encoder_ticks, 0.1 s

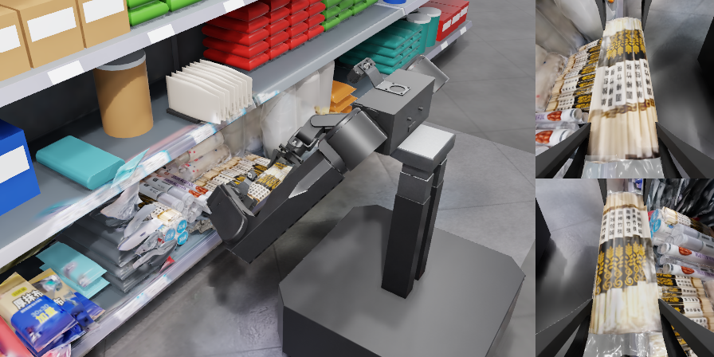R joints -31 33 45 -80 -1 51 -1, 542 -94 198, 22 78 -58, 94 0 35, 68. L joints 35 -36 -54 80 6 -45 2, 542 93 197, 22 -79 -58, -94 0 -35, 68. Torso joints 272. Base. Camera -407 1289 1325, 48 -67 -56, -81 -58 0
1700,2425,2559,1140,2040,2630,2035,68,2441,1641,1430,2955,2119,1537,2067,68,272,0,0,2048

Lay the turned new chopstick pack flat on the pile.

1700,2425,2559,1140,2040,2630,2035,26,2441,1641,1430,2955,2119,1537,2067,33,272,0,0,2048
